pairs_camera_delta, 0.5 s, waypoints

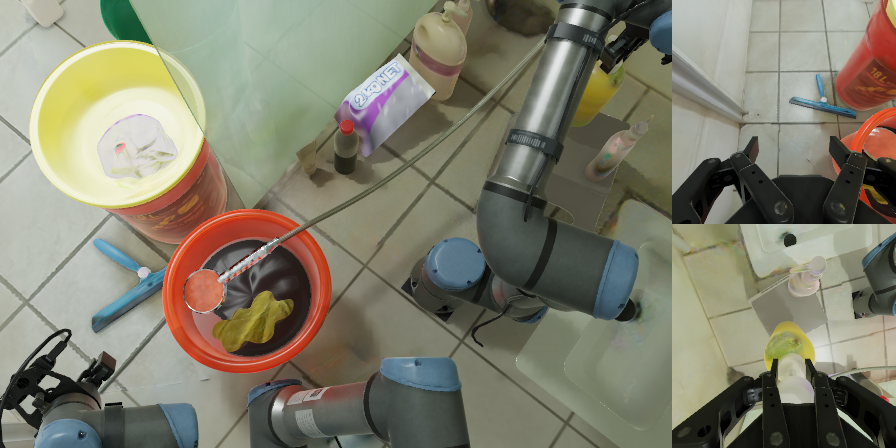R 526 -308 1094, 0 31 95, -80 57 -19, 36. L -433 269 971, -38 -2 93, 62 -74 24, 88. Camera 1427, 0 -31 -95

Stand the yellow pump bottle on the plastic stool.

R: position x=+56 y=+33 z=+31 rotation rx=+0.0 ry=+1.0 rz=+3.0 grip=-36
